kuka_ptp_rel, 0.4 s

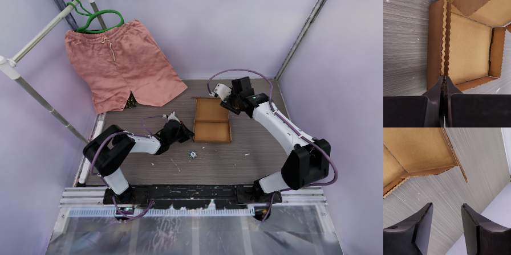R joints 19 87 72 -35 7 -47, 388 -216 195, 66 10 -75, 69 -47 55, 35. L joints -42 101 39 29 -3 -59, 307 -1 47, 65 -52 -55, 2 -71 70, 0. Camera -116 -7 855, 49 1 -87, -1 -100 -1

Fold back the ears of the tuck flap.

R: PTP_REL {A1 -0.45, A2 10.53, A3 15.55, A4 -13.73, A5 0.05, A6 -10.26}
R: GRIP(35.8)
